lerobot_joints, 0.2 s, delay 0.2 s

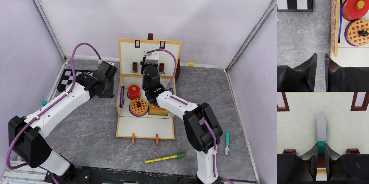R joints 36 119 86 35 35 -1, 539 -24 248, 100 3 2, 3 -100 0, 15. L joints -28 91 83 -50 -18 -25, 351 161 198, 58 3 -81, 4 -100 -1, 15. Camera -83 -12 884, 55 3 -83, 8 -100 2
{"right_j1.pos": 36.1, "right_j2.pos": 119.4, "right_j3.pos": 85.8, "right_j4.pos": 35.4, "right_j5.pos": 34.9, "right_j6.pos": -1.2, "right_grip.pos": 17, "left_j1.pos": -28.3, "left_j2.pos": 91.0, "left_j3.pos": 82.7, "left_j4.pos": -49.8, "left_j5.pos": -18.0, "left_j6.pos": -24.9, "left_grip.pos": 18}

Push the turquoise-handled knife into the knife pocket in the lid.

{"right_j1.pos": 36.2, "right_j2.pos": 119.8, "right_j3.pos": 85.6, "right_j4.pos": 35.1, "right_j5.pos": 35.0, "right_j6.pos": -1.1, "right_grip.pos": 34, "left_j1.pos": -28.3, "left_j2.pos": 91.0, "left_j3.pos": 82.7, "left_j4.pos": -49.8, "left_j5.pos": -18.0, "left_j6.pos": -24.9, "left_grip.pos": 17}
